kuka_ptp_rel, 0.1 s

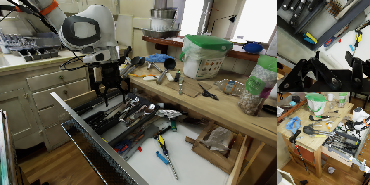R joints 51 12 -70 -141 -9 148 115, 456 -207 1, -3 -27 -96, 81 -58 14, 68. Camera 193 -612 310, 61 64 -47, 74 -67 5

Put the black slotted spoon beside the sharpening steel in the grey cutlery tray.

PTP_REL {A1 -0.15, A2 0.10, A3 0.75, A4 0.91, A5 1.50, A6 -0.52, A7 0.53}
GRIP(31.0)
